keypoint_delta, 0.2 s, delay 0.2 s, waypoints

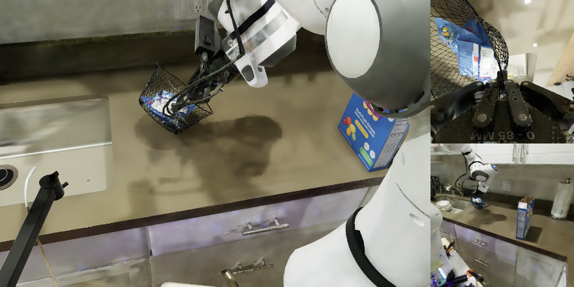R -53 568 696, -68 73 -4, 1 -4 -100, 3. Camera 734, 3 71 70, 100 -5 0

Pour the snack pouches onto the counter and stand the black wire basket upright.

R524527535460451492455442503
